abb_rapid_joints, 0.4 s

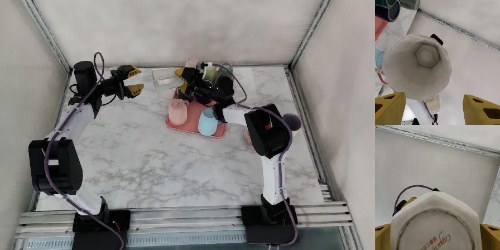R joints 24 123 74 64 -44 88, 466 24 256, 37 91 19, 27 9 -96, 72. L joints 1 95 69 7 62 -94, 433 153 289, 44 -88 -15, 40 4 92, 48. Camera -152 13 967, 50 -3 -87, -3 -100 1
T_ROB_R: MoveAbsJ [24.3,122.7,73.7,64.5,-44.3,87.8], vmax, fine, tool0;
T_ROB_R: g_MoveTo 72.3;
T_ROB_L: MoveAbsJ [0.9,94.8,68.6,7.0,61.6,-94.3], vmax, fine, tool0;
T_ROB_L: g_MoveTo 48.3;

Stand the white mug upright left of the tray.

T_ROB_R: MoveAbsJ [24.4,122.0,73.8,65.8,-43.8,87.7], vmax, fine, tool0;
T_ROB_R: g_MoveTo 31.5;
T_ROB_L: MoveAbsJ [-1.8,99.6,74.0,6.4,58.6,-98.7], vmax, fine, tool0;
T_ROB_L: g_MoveTo 48.0;
